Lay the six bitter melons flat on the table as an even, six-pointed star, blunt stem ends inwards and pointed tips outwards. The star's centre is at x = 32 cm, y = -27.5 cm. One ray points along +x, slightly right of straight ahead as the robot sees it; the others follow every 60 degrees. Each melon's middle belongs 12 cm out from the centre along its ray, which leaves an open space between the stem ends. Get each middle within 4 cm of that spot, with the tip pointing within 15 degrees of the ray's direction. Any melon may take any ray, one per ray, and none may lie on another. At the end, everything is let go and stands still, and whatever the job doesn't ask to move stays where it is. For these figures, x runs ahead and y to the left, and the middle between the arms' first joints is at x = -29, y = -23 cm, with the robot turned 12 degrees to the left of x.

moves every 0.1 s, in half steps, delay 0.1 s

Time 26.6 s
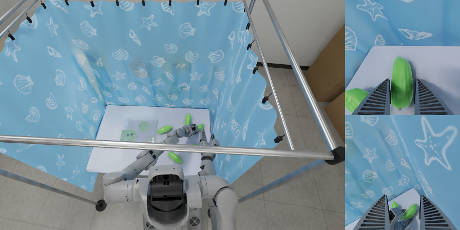C557 R558770390517537591585541468071e545748227 L548847438551570550529542414060e454744341

L506498498
hold
hold
hold
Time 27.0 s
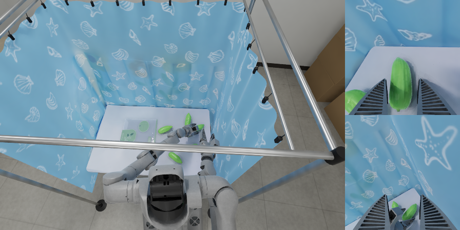C557 R558770390517537591585541468071e545748227 L549847438551570550529541414067e453745341

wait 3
L491468475496502500500
L485434453492502502500
L468450432480502505500e427542476
L460476424470502506500e452512497
L472492458482502505500
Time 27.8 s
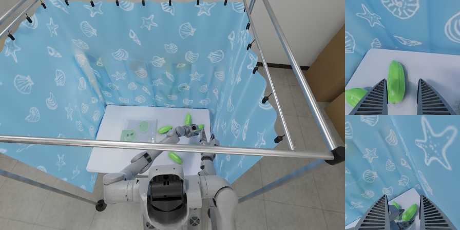C557 R558770390517537591585541468071e545748227 L547838428551575542527532409067e444750338

L478498463482502503500
L475502443472502504500
L469500436470502506500
L469498438472502506500
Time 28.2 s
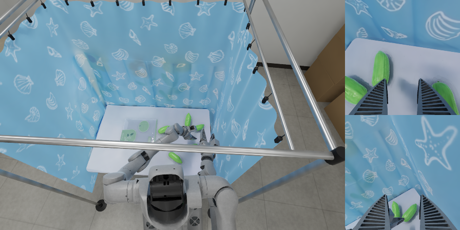C557 R558770390517537591585541468071e545748227 L542838417549583527524516404067e441749340

L476498459482500505500
L478498461486500505500
L479500451484500505500
L478500455486498503500
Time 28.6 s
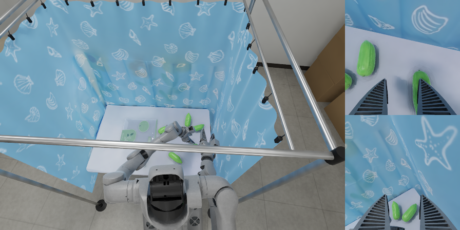C557 R558770390517537591585541468071e545748227 L537838406545588514523503403067e439747342

L487498475492500502500
L489502475494500502500
L487502475494500502500
L487502473
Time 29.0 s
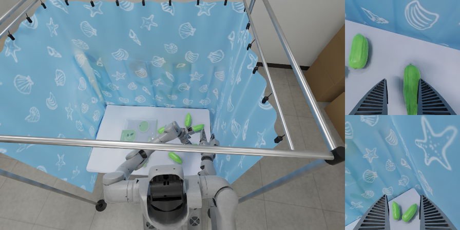C557 R558770390517537591585541468071e545748227 L534838401544589509524498403067e437747342

L489502475496498502500
L491504477
L495504484496500502500
L493504486
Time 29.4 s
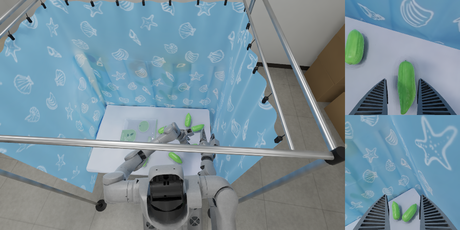C557 R558770390517537591585541468071e545748227 L533838397543590507525496403067e436748341

L493500490
L495500490498500500500
L493504488
L497504490
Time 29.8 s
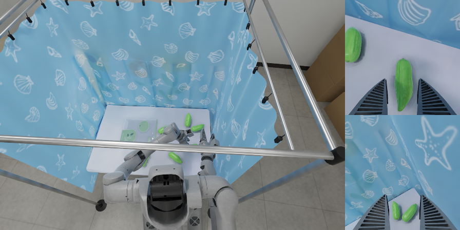C557 R558770390517537591585541468071e545748227 L532838395543590506525495403067e435748341

L498504494
L498502496
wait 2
L498502498
hold
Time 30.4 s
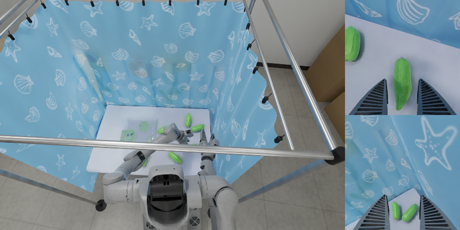C557 R558770390517537591585541468071e545748227 L531838394543590506525494403067e435749341

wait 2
L502518500498498502500
L506532500
L512530503
L510516503
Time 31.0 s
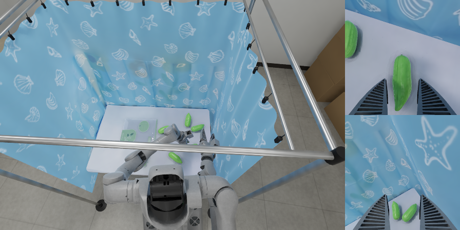C557 R558770390517537591585541468071e545748227 L531842394541591505526493404067e436749340

L508512502
L508514502
L508514502
L508510502
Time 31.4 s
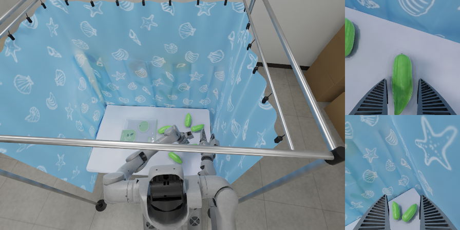C557 R558770390517537591585541468071e545748227 L532846394541591505526493404067e438750339

L508508500
L508508500
L508508502
L508506502502500498495
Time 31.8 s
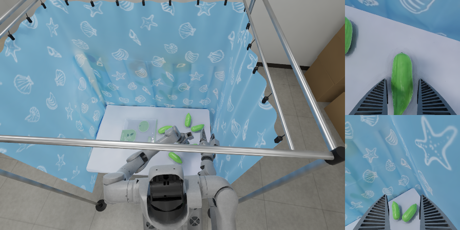C557 R558770390517537591585541468071e545748227 L532848394541591505526493404067e439750339

L508504500502500498495e504508492
L508500500500500498491
L508498498500500498491
L506498502500500498491
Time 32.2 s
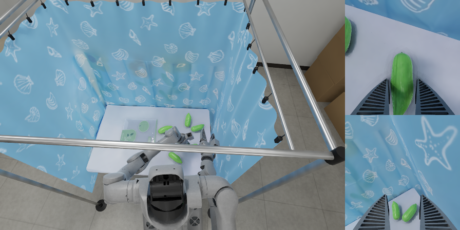C557 R558770390517537591585541468071e545748227 L533849394542591505526494404056e439751338

L504496504500500498491
L504496504500502498491
L504496502500502500491
L502498502500500500495
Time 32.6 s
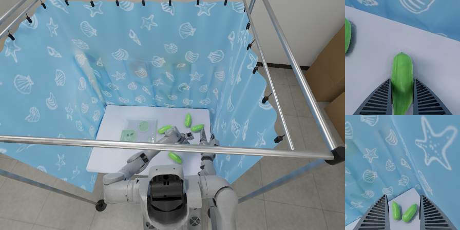C557 R558770390517537591585541468071e545748227 L533849394542591505526493404046e439751338

L502500498500500500495
L500500500500500500495
L498500500500500500505
L485464509
L473426519498498500500
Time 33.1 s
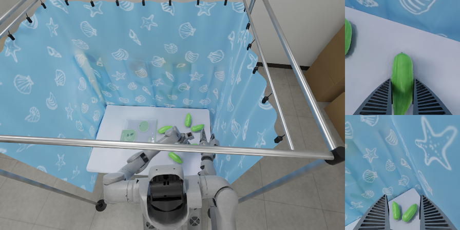C557 R558770390517537591585541468071e545748227 L533848394542590505525493404046e439750339

L454442537498496500500
L443476549500494502500
L450494541
L452496537500496500500
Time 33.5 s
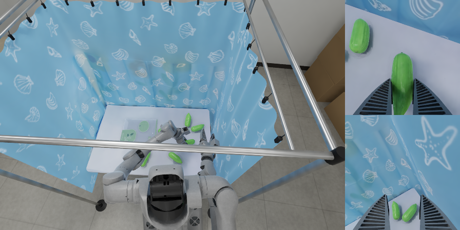C557 R558770390517537591585541468071e545748227 L525839400541591505528492404046e433747342

L446496543
L450498539500496500500
L452498541500496500500
L448498543500496500500
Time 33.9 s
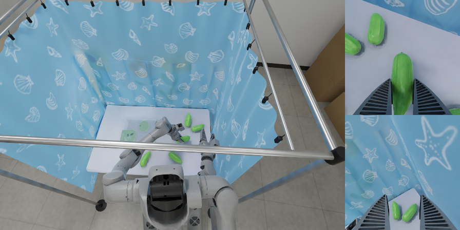C557 R558770390517537591585541468071e545748227 L515839408541591506531492405046e428744344

L452498539
L452502537502496500500
L452504537504494500500
L454506536
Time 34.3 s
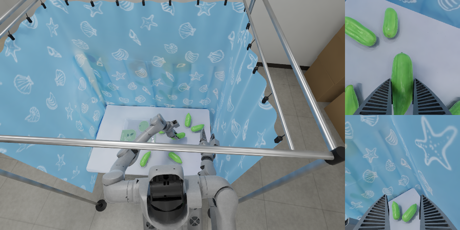C557 R558770390517537591585541468071e545748227 L505839416541591508534493406046e425742345

L473504521e486486507
L487514513
L489522513502498500500
L496524508
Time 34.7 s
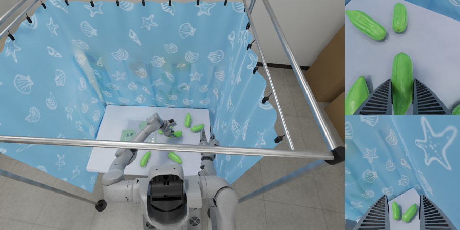C557 R558770390517537591585541468071e545748227 L499842420541591510536494407046e423740346

L500520502
L502516500
L502514500
L502512500
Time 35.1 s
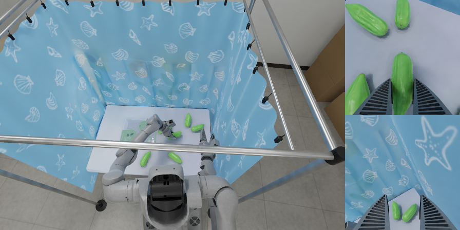C557 R558770390517537591585541468071e545748227 L498846420540591510536494407046e424741345

L502508500
L502508502
L502510502
L502506502500500498521
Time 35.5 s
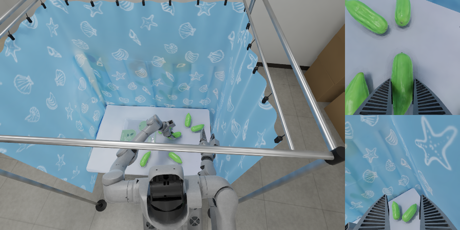C557 R558770390517537591585541468071e545748227 L498848421540591510536494407046e424741345

L502502502502500498521
L502502500502500500513
hold
hold
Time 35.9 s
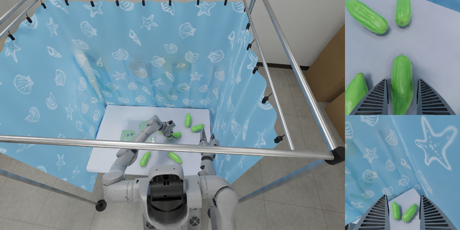C557 R558770390517537591585541468071e545748227 L498848421541591511536494407065e424741345

hold
L488464503502502506495
L477428509505504512495
L468440526513508521500
L468470532519512527500
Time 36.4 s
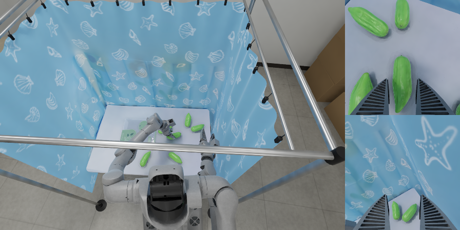C557 R558770390517537591585541468071e545748227 L496841421536593512534499406060e422739346

L472482533518512529500
L472486535516512531500
L474486539516514531500
L474484541516516529500
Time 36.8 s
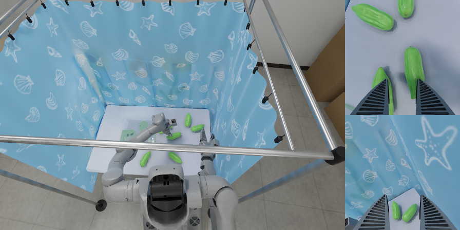C557 R558770390517537591585541468071e545748227 L490839426516597520523516404060e426735350

L474484539515516527500
L476486533513514523500
L484486529509510519500
L489490523507508514500e519476513
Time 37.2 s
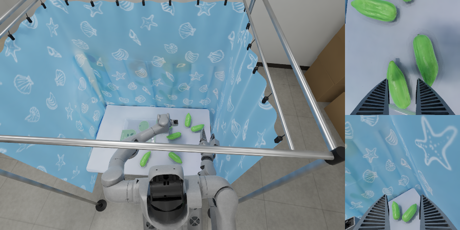C557 R558770390517537591585541468071e545748227 L484838432501596528509528404060e431730353

L493490520505510510500
L491490520506506508500
L491494516504506506500
L493494514504506506500
